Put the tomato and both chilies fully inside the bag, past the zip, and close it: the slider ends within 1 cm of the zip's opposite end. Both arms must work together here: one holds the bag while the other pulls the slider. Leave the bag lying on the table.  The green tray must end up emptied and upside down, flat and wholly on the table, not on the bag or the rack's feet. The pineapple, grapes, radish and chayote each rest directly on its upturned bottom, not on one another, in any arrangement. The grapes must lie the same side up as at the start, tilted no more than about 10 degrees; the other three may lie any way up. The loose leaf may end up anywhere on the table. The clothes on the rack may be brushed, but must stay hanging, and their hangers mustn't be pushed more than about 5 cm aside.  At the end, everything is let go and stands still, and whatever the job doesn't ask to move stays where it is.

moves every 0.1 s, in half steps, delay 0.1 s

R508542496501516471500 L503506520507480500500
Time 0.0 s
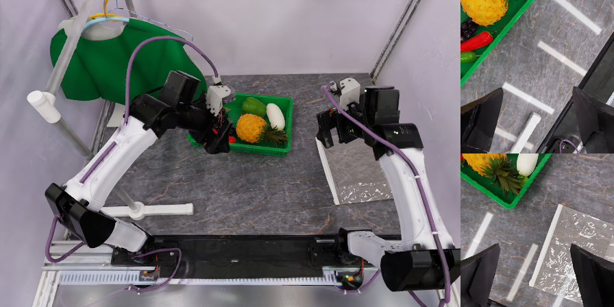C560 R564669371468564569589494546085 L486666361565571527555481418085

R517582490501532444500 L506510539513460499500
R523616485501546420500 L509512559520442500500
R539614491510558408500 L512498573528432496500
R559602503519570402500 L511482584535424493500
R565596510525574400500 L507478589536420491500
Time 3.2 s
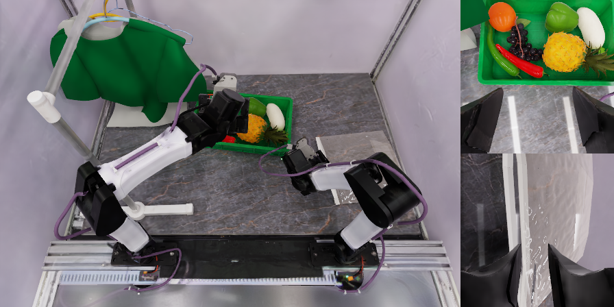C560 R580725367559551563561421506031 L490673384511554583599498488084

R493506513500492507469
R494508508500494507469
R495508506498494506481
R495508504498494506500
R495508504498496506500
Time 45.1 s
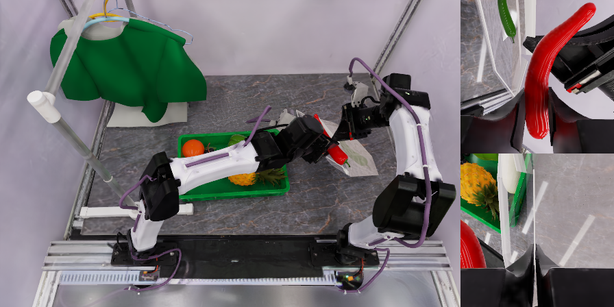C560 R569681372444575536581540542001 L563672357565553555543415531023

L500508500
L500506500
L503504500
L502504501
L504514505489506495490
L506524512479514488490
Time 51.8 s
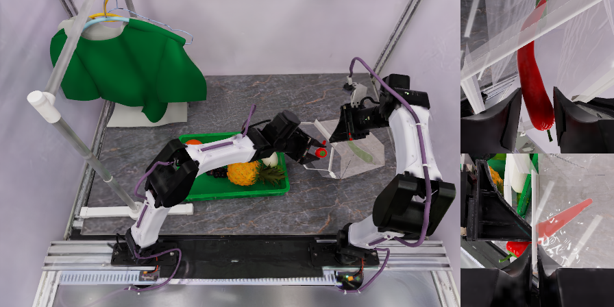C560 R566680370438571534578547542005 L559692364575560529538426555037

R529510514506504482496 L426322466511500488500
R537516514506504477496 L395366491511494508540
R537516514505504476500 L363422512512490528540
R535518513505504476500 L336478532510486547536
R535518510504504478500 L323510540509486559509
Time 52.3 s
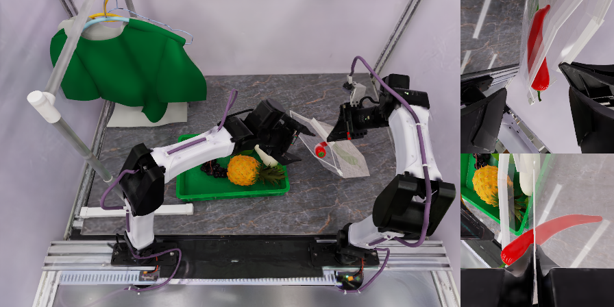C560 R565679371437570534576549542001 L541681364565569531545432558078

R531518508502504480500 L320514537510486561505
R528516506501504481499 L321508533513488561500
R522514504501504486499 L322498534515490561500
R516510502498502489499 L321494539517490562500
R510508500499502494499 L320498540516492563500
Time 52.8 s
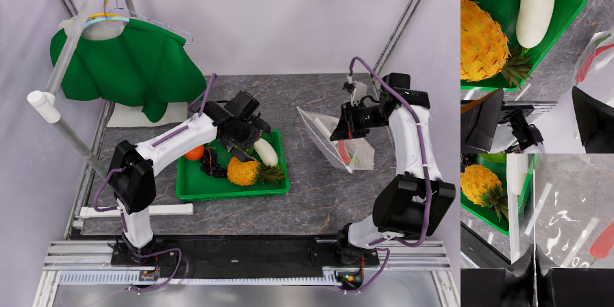C560 R568681372443574536580541543002 L509695371527591531563459566083

R504504498 L321498543516492563500
L320502545518492565500
R498502496 L318510546515490568500
R495500496 L317520545513490571500
R497500498 L315528544510490574500
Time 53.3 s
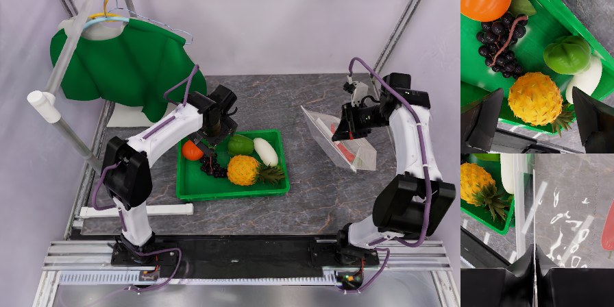C560 R569681372445575537581540542002 L478702379488594532569485571083

R497502498 L366518531509496556500
R497502498 L418500522511500535500
R497502498 L463478513514504518500
R497502498 L483468513516504509500
R497502498 L487468511515502506500
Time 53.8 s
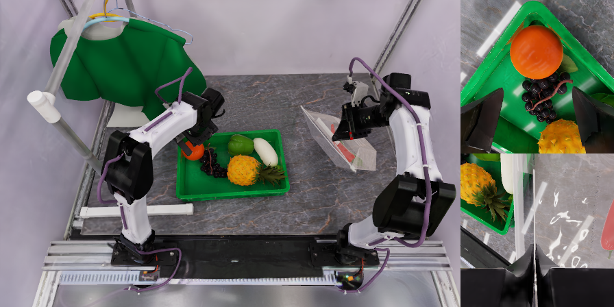C560 R569681372445575537581540542002 L462708382467590529569502573083

R497502498 L489468512516502505500
R497502498 L493470510515502503500
R497502498 L499472509513502499500
R497502498 L501474508510502497500
R497502498 L504486505507500497500
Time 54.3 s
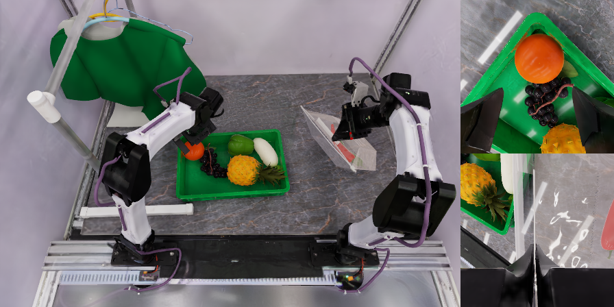C560 R569681372444575537581540542002 L460705383465587534569500572083

L503496502
L504502501
L503504500
L503504500
L503504500
L503504500
L503504500
L501504498
L501504498
L501504498
L501504498
L501504498
L502522497507492510500
L502542497516482519500
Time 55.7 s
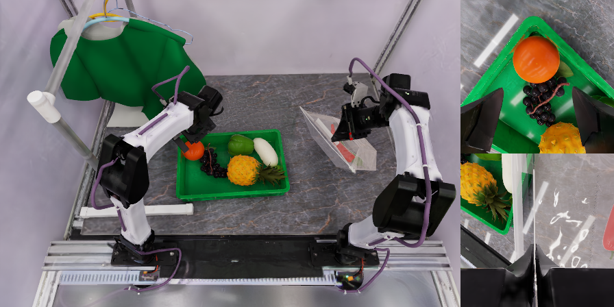C560 R569681372444574536581541542002 L460704383465586536569498572083

L501540496515484521500
L495528504511486515500
L481536516509490509500
L471550526508492506500
L467572525505494506500
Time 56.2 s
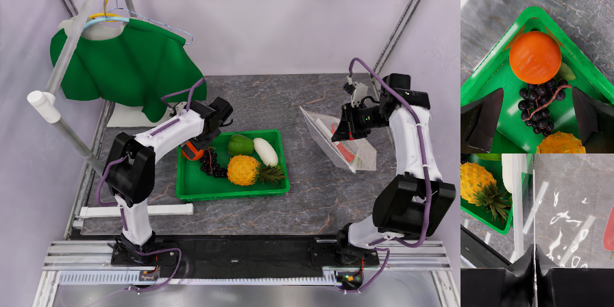C560 R569681372444574536581541542002 L462711382458582538566499575083

L466580530504496505500
L473568530
L477556528
L485532524
L487518518
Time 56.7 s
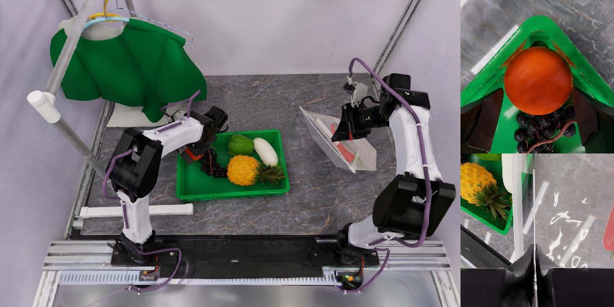C560 R569681372444574536581541542002 L459724384456582538564498577083

L488508513
L487506508
L484506505
L483506503498500506500
L485506504
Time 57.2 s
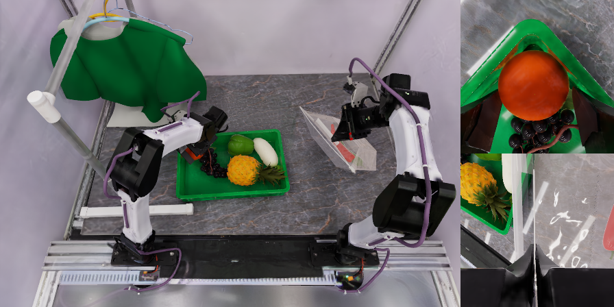C560 R569681372444574536581541542001 L459724386457581540564497577083

L487506501
L494504498
hold
hold
hold
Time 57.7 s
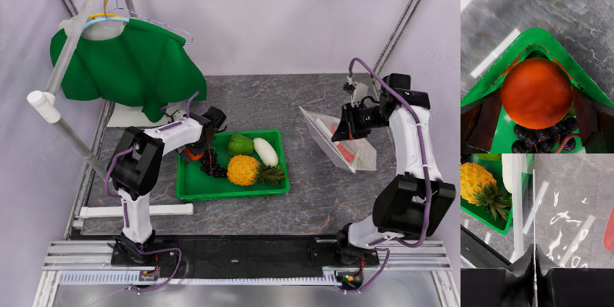C560 R569681372444574536581541542001 L457725386455580539564499577083

hold
L501500498500500500460
L501500498500500500460
L501500498500500500460
L501500498500500500460
L501500498500500500460
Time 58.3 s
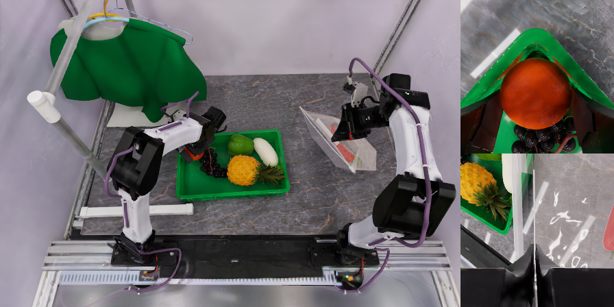C560 R569681372444574536581541542001 L457725386455580539564499577077

R502520501505500486499 L501452498501502498490
R503540502512500474499 L501406498501504498490
R506560502518502461499 L520370500506514495490
R510566510522502452499 L539342504514522491490
R518566520528504448499 L592360495525546483490
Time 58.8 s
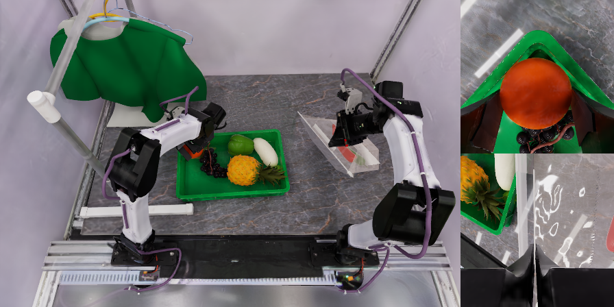C560 R567688369451578539584530546001 L458714387456580541566498575077

R525564530529508447499 L635392484528566481490
R528566533530510445499 L671424478532582479490
R528564533530510445499 L685442483535588476490
R528540533525510459499 L691444488538590471490
R528514533520510472499 L701434495542594466490
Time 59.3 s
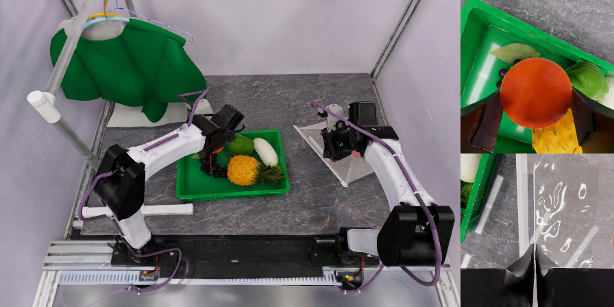C560 R567702368471583548587501550001 L483703380486574566591484537077

R525482533511510491499 L707422497544596463490
R518466526502508504499 L713412496547596460490
R514456518494506515499 L716404491547598460490
R508446516491504523499 L718406485547600460490
R501448508486502527499 L719416481545602461490
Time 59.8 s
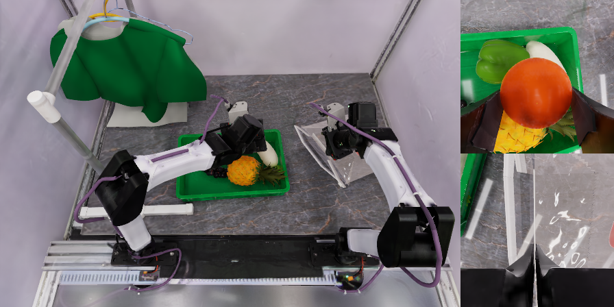C560 R570698372472581551589502546002 L515696378534558574593468482077

R496452499482498529499 L722418476547604462490
R491468496484496523499 L726400474549606459490
R489482495488496516499 L730376469551608453490
R489494492493496507499 L673376472542584459490
R491496496495496504499 L613392473532558466490
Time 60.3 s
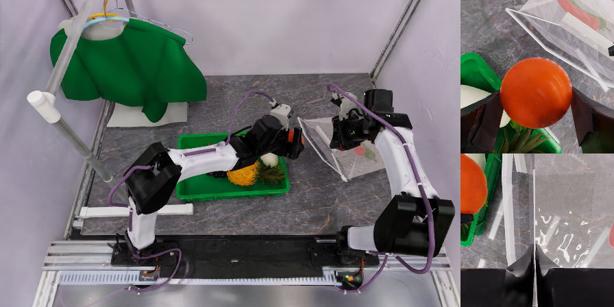C560 R570692372462580547588516544001 L548694377575540553566465433077

R497496500 L558412475522536474490
R498494503 L541422480516524477490
R498494506 L535426486514520478490
R498494506 L534430487512518479490
R499496504 L530434489511514481490
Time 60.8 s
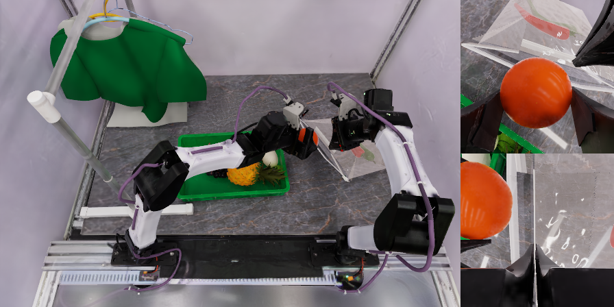C560 R570692372461581545588518544002 L553690375582534546556466424077

L523446492509510484490
L513468492504506491490
L504488495
L498496499
L496498502
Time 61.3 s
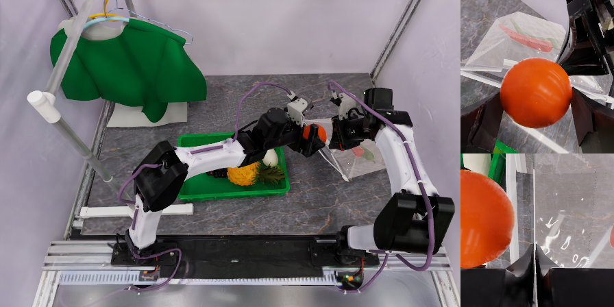C560 R570692372461581545588518544002 L556684374587526543550466420077

L496498502
L496498502
L496498502
L496498502
L496498502
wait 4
L497496500
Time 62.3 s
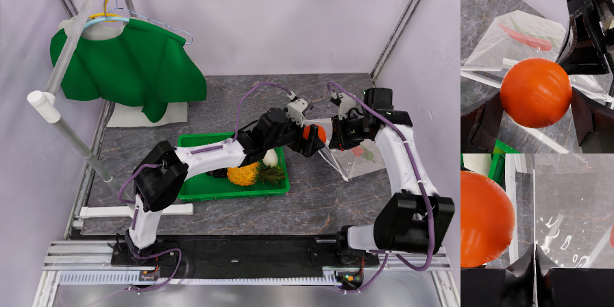C560 R570692372461581545588518545002 L556684373586527543550466420077

L500496500
L500494500
L500496500
hold
hold
hold
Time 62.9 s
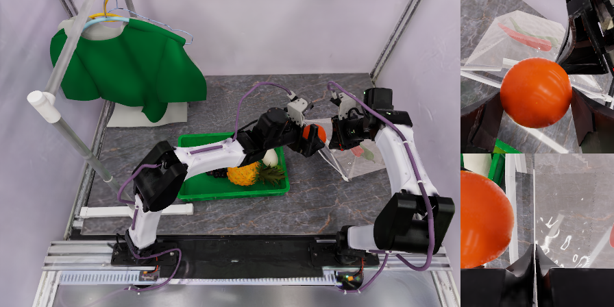C560 R570692372461581545588518545002 L556684373586526543550466420077

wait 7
L514510508
L529520514
L528534513
L520564510
L507598500494500508490
L501608496494500508490
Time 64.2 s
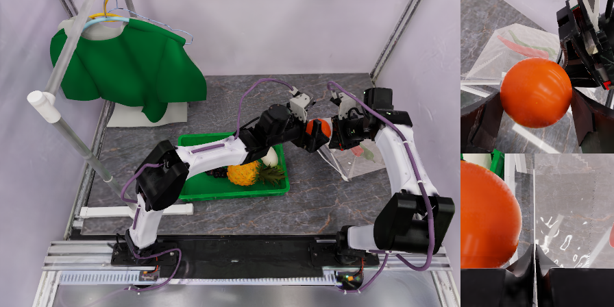C560 R570692372461580545588517545002 L559680376587521544549466420077

L497616493494502508490
L496620492494502508490
L499618492494502508490
L499614492494500508490
L499600492493500510490
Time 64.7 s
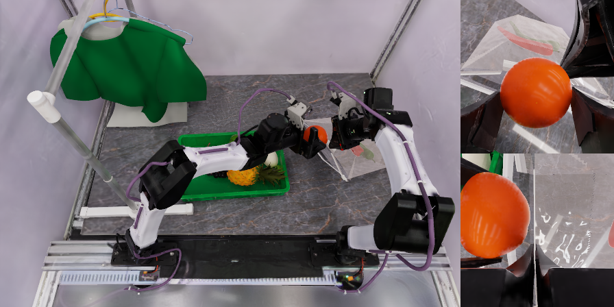C560 R570692372462580545588517545001 L558688375587520544549466419077

L497596490492502511490
L503604490491502513490
L509608491492502511490
L522614496492500511490
L532614501492500511490
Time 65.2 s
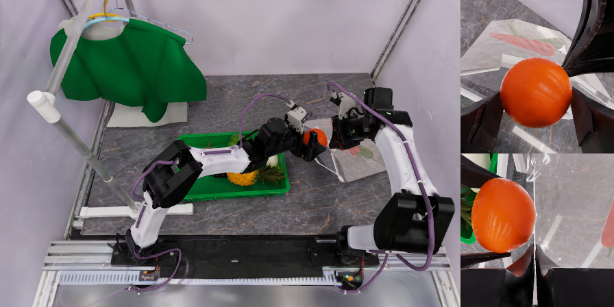C560 R571692373463581546588515545001 L560694375588520544548466419077

R495500494 L541608505492500511490
R487500491497498508499 L549606508492502514490
R476496485496494512499 L535598503492502514490
R465494484495490516499 L520594497491502516490
R453496476493486520499 L505594489490502517490
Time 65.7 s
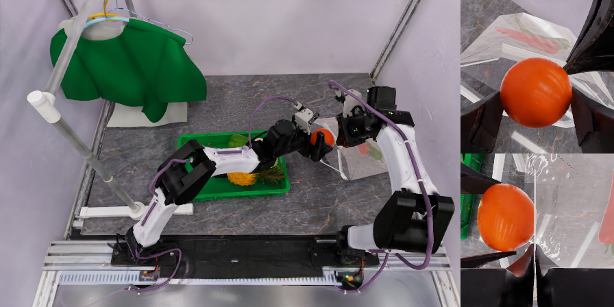C560 R577692376472582550592507539001 L567697378588517544548466419077

R452496475492486521500 L504594488490502517490
R452496475492486521500 L504594488490502517490
R452496475493486520500 L504592488490502517490
R452496475493486520500 L504594488490502517490
R452496475493486520500 L504592488490502517490
R452496475493486520500 L504592488490502517490
R452496475493486520500 L504592488490502517490
R452496475493486520500 L504592488490502517490
R452496475493486520500 L504592488490502517490
R452496475493486520500 L504594488490502517490
R452496475493486520500 L500500500500500500490
R452496475493486520500
R452496475493486520500
R452496475493486520500 L501504498
R453496476493486520500 L503504500
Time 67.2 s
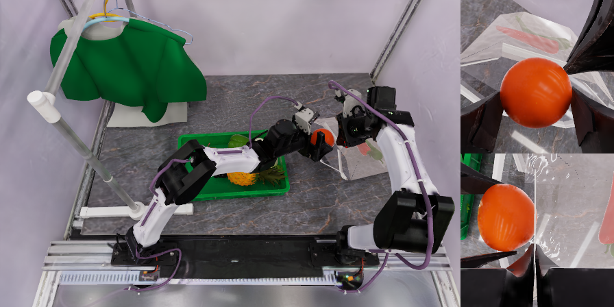C560 R576692376472582550592507539001 L566697378588518545548466419077

R453496476493486520500 L503504500
R455496477493486520500 L503504500
R455496477493486520500 L492502494
R455496477493486520500 L479502488
R455496477493486520500 L479502488
R459496478493488520500 L485504489
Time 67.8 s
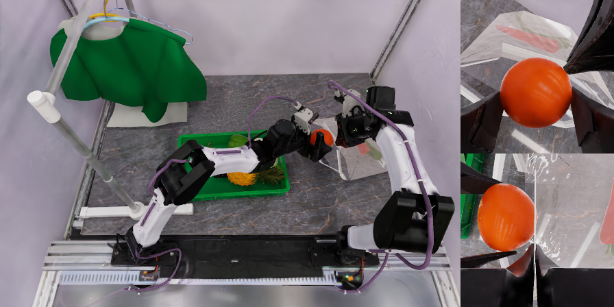C560 R574692375470582549591509541001 L564697377587519545549466420077

R467496484495492516500 L496502495
R472496484497492515500 L500504497
R473496486497492515500 L500504497
R472496484497492515500 L500504497
R473496486497492515500 L500504497
R473496486497492515500 L500502497
R473496486497492515500 L500504497
R472496484497492515500 L501504496
R472496484497492515500 L500504497
R473496486497492515500 L500504497
R473496486497492515500
R473496486497492515500 L501502496
R472496484497492515500 L491502491501502498490
R472496484497492515500 L481500489500502500490
R473496486497492515500 L472500484499502502490
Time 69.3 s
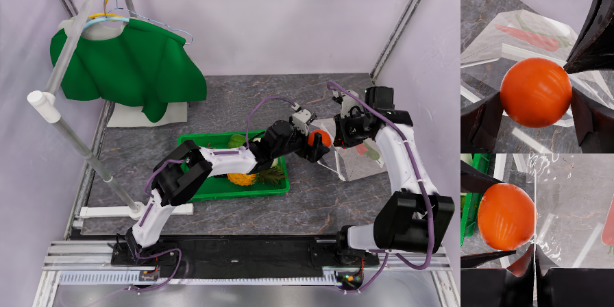C560 R573692374468582548590511542001 L563696376587520545549466420077

R477496488496494512500 L468498482498502503490
R485498494499496509500 L479500485
R492502497 L487506491
R500504500 L491524491496504505490
R503506500 L491540491494504508490
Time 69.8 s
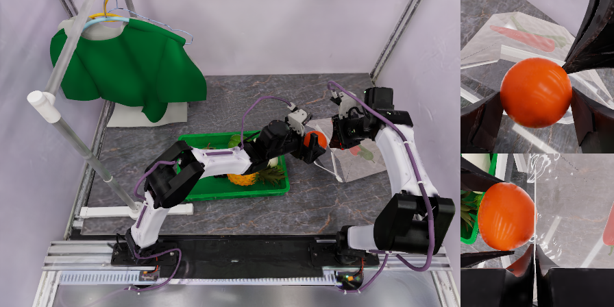C560 R570691373462580546588516545001 L560694375587522545550466420077

R503504500 L491556489494504508490
R503504500 L491572486495504506490
R503504500 L491570486495504506490
R503504500 L491570486494504508490
R504504501 L492568487495504511490
R504506501 L492568487493504513490
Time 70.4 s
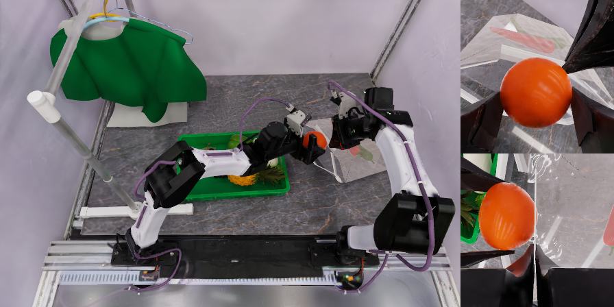C560 R570691372461580546587517545001 L559695374587520545549466420077

R504506501 L492568487493504513490
R504504501 L491568489492504511490
R504504501 L493568490492504511490
R506504502 L493566490491504513490
R506504502 L495562489491504513490
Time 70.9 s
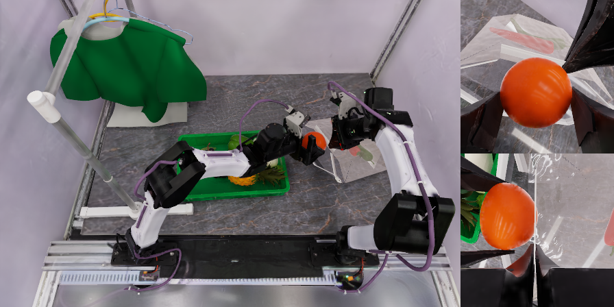C560 R569691372460580545587517546002 L559695374587518545549466420077

R505502504 L494560491491504513490
R506500505 L494554491492504514490
R506498505 L495544494493502513490
R508498506 L494524498496500509490
R512498511504504495498 L497502500
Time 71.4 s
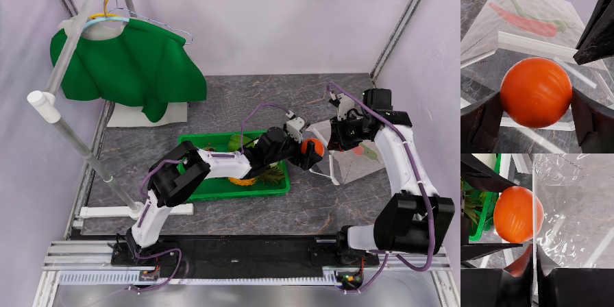C560 R568692371459580543586520546004 L559704373587525542549465420077

R513498512504504495497 L498492503
R515498511504504495497 L499488504
R515498511504504495497 L500488503
R515498511504504495497 L500486503
R512500511502504494497 L499486504
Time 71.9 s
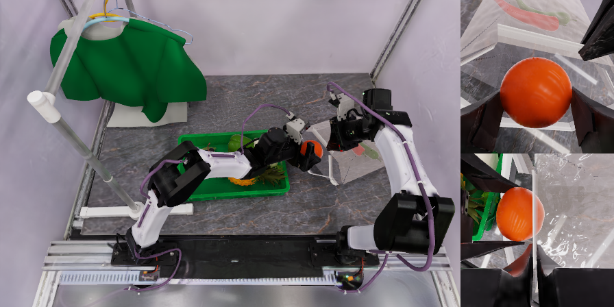C560 R568692371458580543586520546004 L558705372587527542549466420077

R512498511504504495497 L499486504
R510498510504504495497 L499486504
R510498510504504495497 L500486503
R510498510504504495497 L500486503
R510498510504504495497 L513490507
R509498509504502495497 L526494512
R508498506 L538494515
R505498504 L550498519
L554498521502500494490
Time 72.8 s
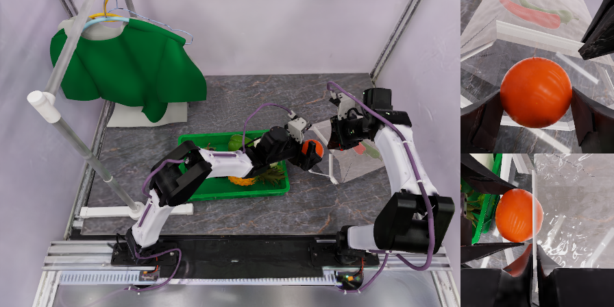C560 R569692372461580545588518545004 L560706374586528542550466420077

L554498521502500494490
R498498496 L542494513502500494490
R496498495 L530492507502500494490
R495498494 L518490506502498494490
R495498494 L515488506503498492490
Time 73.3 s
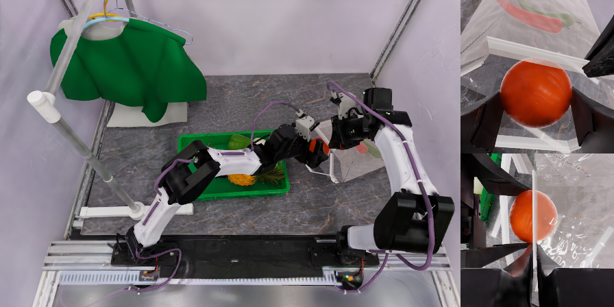C560 R570692373462580546588517544004 L565707376586529542550466420077

R496498495 L515488506503500492490
R496498495 L515488506503500492490
R496498495 L515488506503500492490
R495498496 L511488505502500494490
R495498496 L506488505502500494490
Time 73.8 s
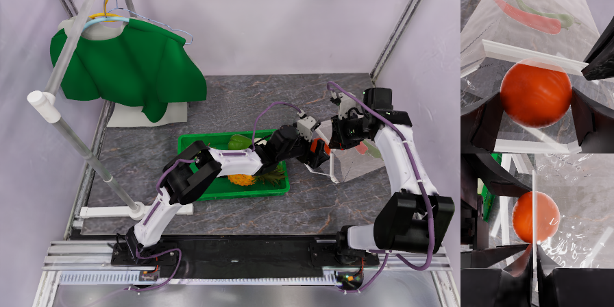C560 R570692372462581545588516545004 L567707376586528542550466420077

R495498496 L505486504
R495498496 L503488502
R497498498 L503488502
L502492501
L500494503
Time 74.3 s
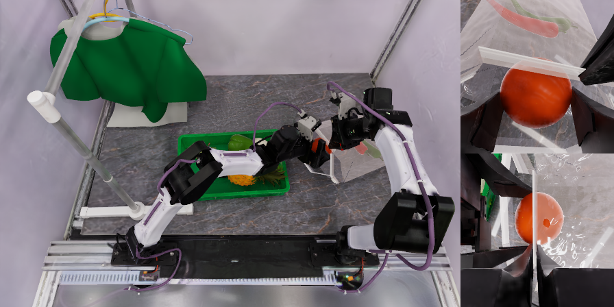C560 R570692372461580545588517545004 L567706376587526542549465420077

L499496502
hold
hold
hold
hold
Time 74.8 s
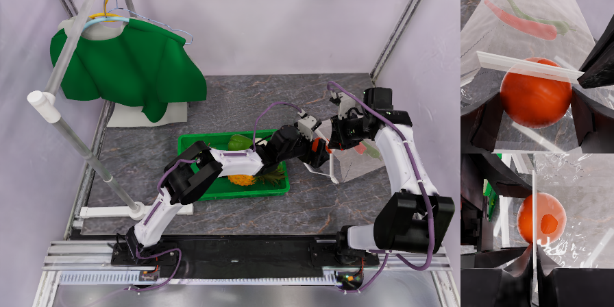C560 R569692372460580545587518546004 L568706376587525542549465420077

R501488498495502506497 L494484498496498509490
R501474498491502516497 L490470497493498517490
R500462497486500522497 L485458494487498525490
R496464495482498529497 L478448489485500531490
R493470493479498529497 L472442484484500533490
